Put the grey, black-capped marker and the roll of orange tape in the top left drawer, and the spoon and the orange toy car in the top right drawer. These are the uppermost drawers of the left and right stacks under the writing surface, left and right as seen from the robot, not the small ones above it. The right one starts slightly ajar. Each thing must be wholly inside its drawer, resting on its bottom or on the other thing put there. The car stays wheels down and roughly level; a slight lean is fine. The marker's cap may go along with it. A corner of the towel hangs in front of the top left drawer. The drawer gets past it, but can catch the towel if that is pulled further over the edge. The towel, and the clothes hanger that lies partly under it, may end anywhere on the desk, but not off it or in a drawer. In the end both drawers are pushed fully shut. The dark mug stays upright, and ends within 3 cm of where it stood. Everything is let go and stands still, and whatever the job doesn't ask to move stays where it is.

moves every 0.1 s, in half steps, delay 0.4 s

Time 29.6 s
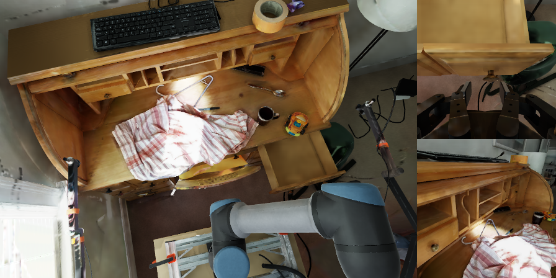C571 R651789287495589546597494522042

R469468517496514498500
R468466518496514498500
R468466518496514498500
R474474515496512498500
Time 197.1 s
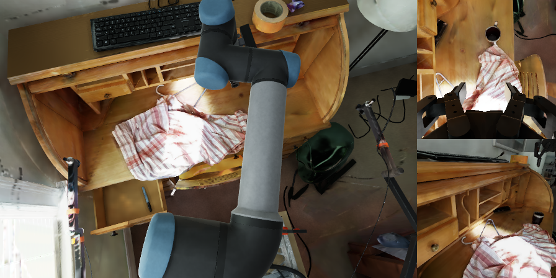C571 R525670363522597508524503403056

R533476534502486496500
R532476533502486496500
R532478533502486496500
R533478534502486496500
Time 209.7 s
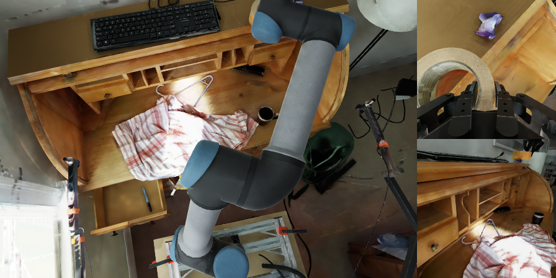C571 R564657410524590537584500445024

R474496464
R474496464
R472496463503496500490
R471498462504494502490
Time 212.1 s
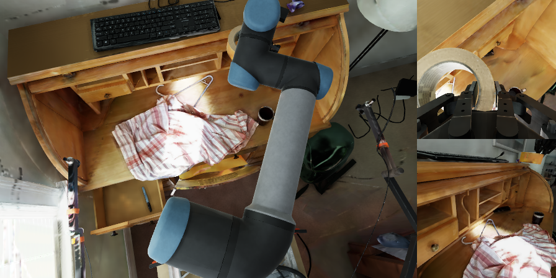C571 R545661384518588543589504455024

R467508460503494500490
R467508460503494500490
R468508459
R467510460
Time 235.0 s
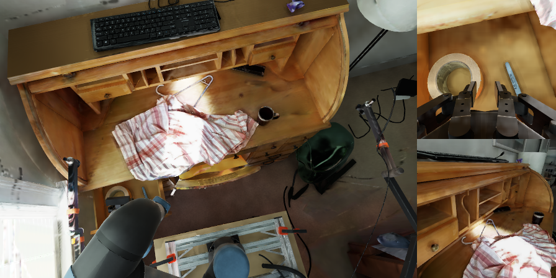C571 R409788271488588546599508510028

R524474473494494500493
R524474470494494500490
R525474467493494498500
R525474467493494498500
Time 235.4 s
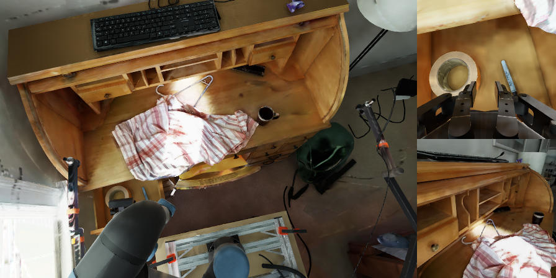C571 R412785269485588546599511512028

R525474467493494498500
R523478469493494498500
R522480467492492497489
R521482463492492497489
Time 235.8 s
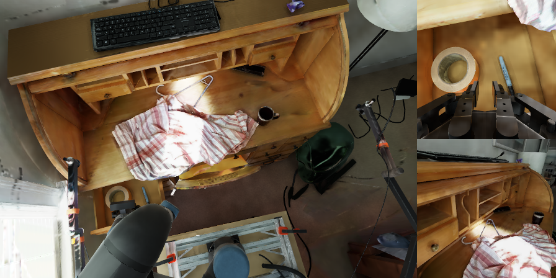C571 R415781265484589543598511514020

R519482461490492495489
R519484459490492495490
R518484457490492495494
R520484456490492495500
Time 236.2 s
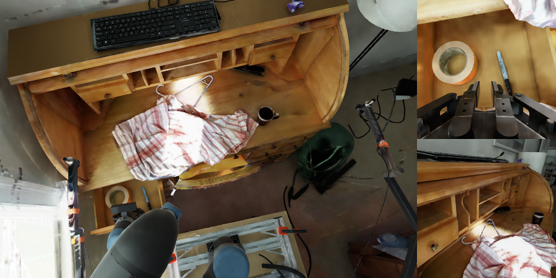C571 R418778262483590540598511517018

R516486461492494494500
R514492461492492494493
R511498458492492494493
R510502454492492494493
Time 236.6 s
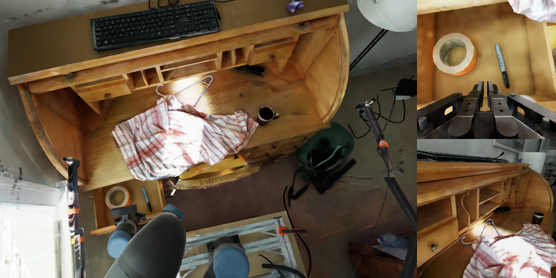C571 R420776257483592536598510519007

R510504451490490495493
R508504455492492497500
R504512456492492497500
R499518460495492497500
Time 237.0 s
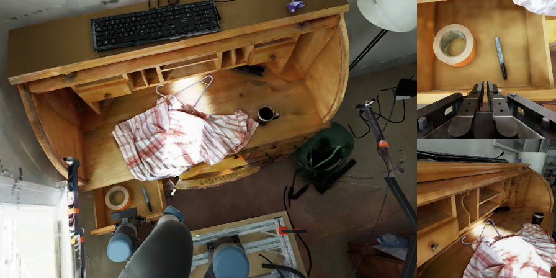C571 R422775253484593533597509522007

R497524460495492497500
R494530460495492497499
R494530463496494498499
R490536468496494498499
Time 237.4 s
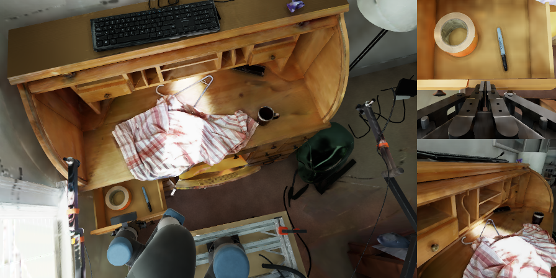C571 R423775247484594529596508525001

R489538472
R486542475
R483544478500496500499
R481546479
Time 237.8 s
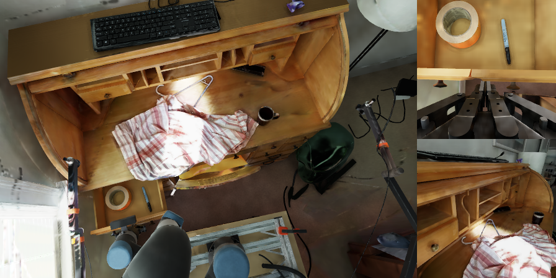C571 R422778243484595527596508528001

R481546479
R484542482
R481540485501498499499
R477538486503500497499
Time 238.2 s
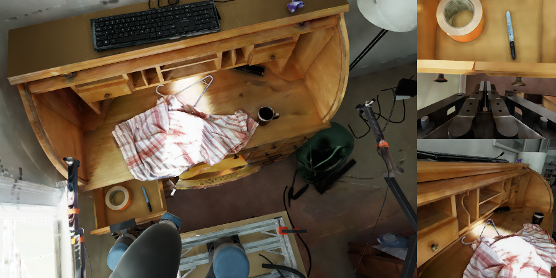C571 R420782240484595526595508530001

R472538487507502496499
R471540488507502496499
R468540488509504495499
R472536490507504496499
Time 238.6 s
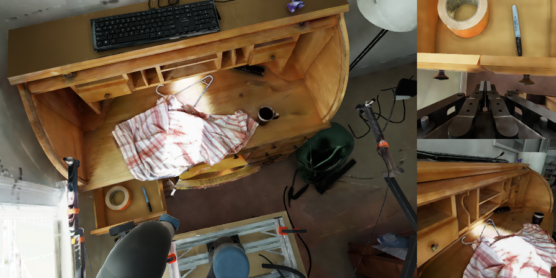C571 R418786238483595526595508531001

R471534494509504495499
R469532498510506494499
R466532501512508492499
R470528503512508492499
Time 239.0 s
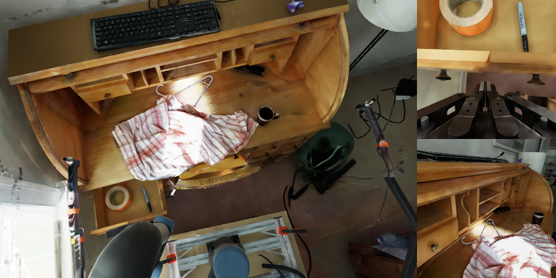C571 R415791236485594529595506530001

R474528510507506493499
R479526519506504495499
R483522526
R487518530
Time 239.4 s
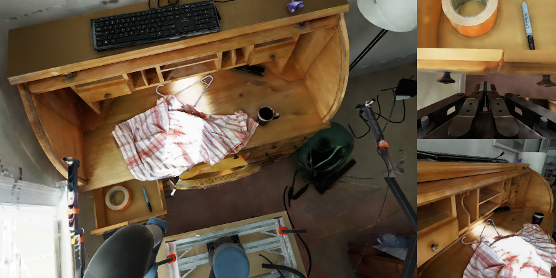C571 R411794236487593533596503528001

R489512536
R489510542
R490508546
R489508548
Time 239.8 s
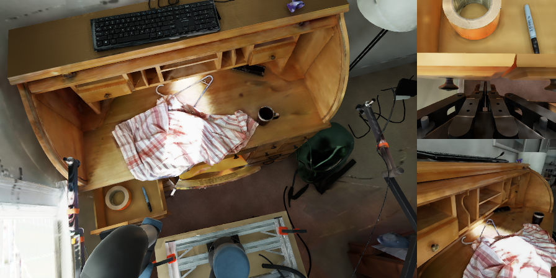C571 R408797238490593536596501526001

R490506543
R490506543501500499499
R489506545
R489506548503500500499
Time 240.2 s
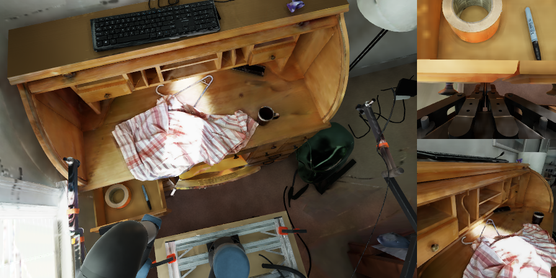C571 R406797242490592537596500526001

R489506550
R489506550
R489506550503500500499
R489506550
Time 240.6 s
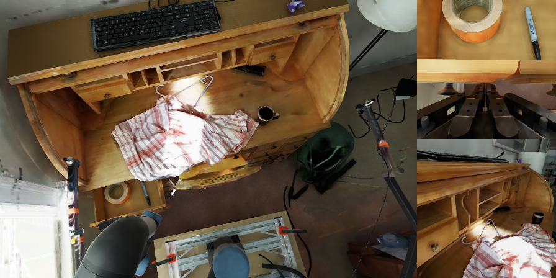C571 R405797247490592537596500527001

R489506550503500500499
R489506550506500500499
R489506550507500502499
R489508550510500502499
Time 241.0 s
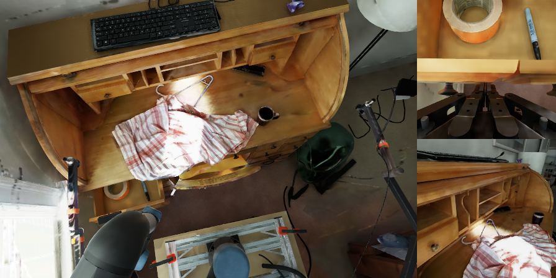C571 R403797253489592538596500527001

R489508550510502502499
R487508552510502502499
R487508552510502502499
R487506552510500502499
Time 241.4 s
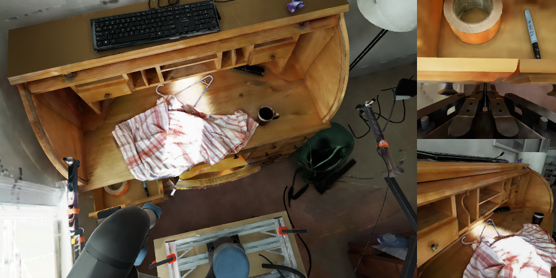C571 R402797259489591540596500527001

R489506550510500502499
R489506550513500502499
R489506550514500504499
R487506552514502504499
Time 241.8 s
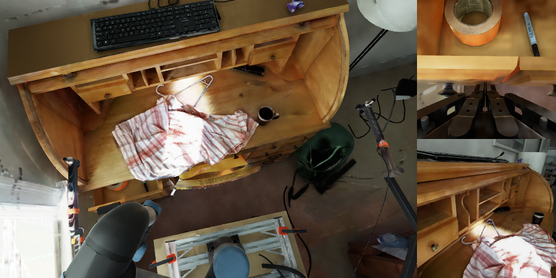C571 R400798264488589543596500527001

R488506553515502502499
R487506552515502502499
R489506550514500504499
R489506548514500504499
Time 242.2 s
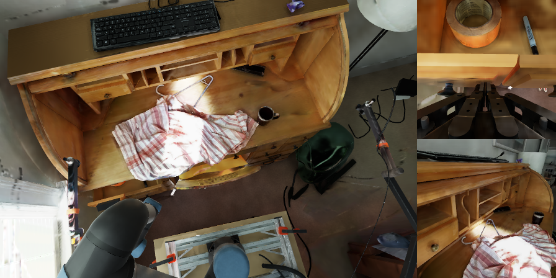C571 R398798270487587548596500527001

R490506543513500502499
R491506541511500503499
R494506529510500502499
R494506527507500502499
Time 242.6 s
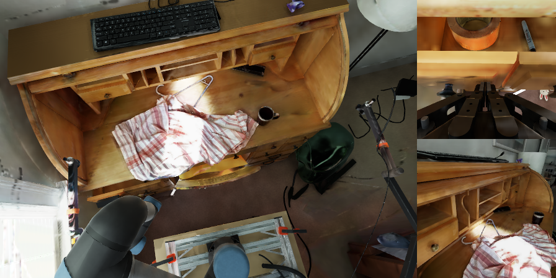C571 R397798275486584552596500527001

R496506525
R496506525
R496506525
R494506524503502500499
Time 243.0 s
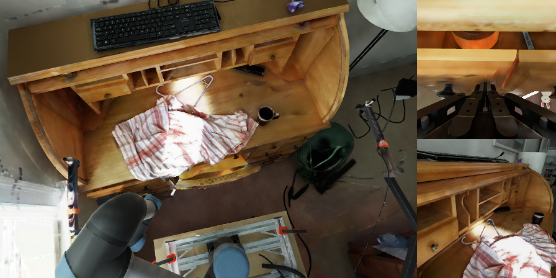C571 R396798280484581557596500527001

R496506522
R496506520
R498506518
R498506515
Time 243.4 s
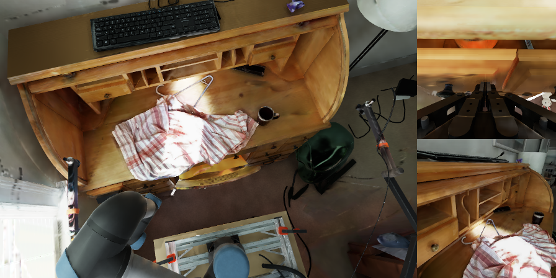C571 R395798283484580558596500527001

R499506514
R498506513
R498506513
R499506511
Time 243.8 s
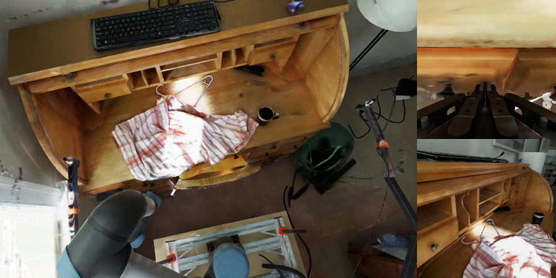C571 R394798285484579559596500527001

R499506511
R499506511
R499506511
R500506508
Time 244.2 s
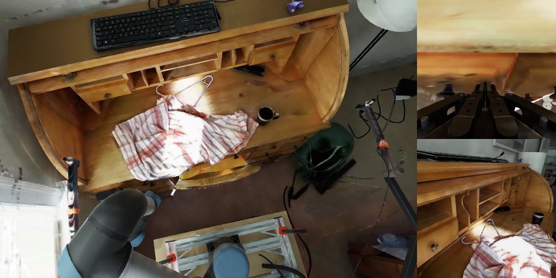C571 R394798286484579559596500526001

R500506508
R500506508
R501506510
R501506510
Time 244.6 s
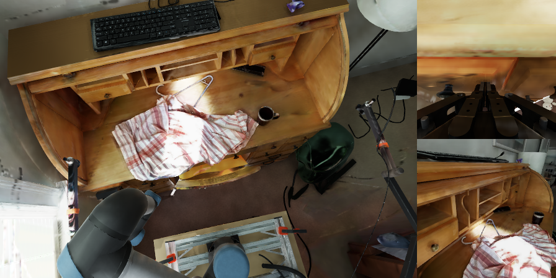C571 R394798288484579559596500526001

R501506510
R499506511
R500506508
R501506507
